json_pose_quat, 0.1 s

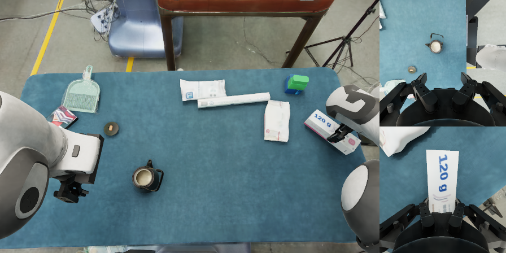R 552 -545 50, -2 1 -100, 74 -67 -2, 56. L 325 245 303, -3 -1 -100, -100 3 3, 85. Camera 226 -13 864, 38 2 -92, 4 -100 -1
{"right": {"position": [0.552, -0.545, 0.050], "rotation": [0.007, -0.915, -0.403, 0.008], "gripper": 0.056}, "left": {"position": [0.325, 0.245, 0.303], "rotation": [0.012, 0.697, -0.717, -0.007], "gripper": 0.085}}

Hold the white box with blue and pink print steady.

{"right": {"position": [0.552, -0.527, 0.119], "rotation": [0.000, -0.936, -0.352, 0.001]}}
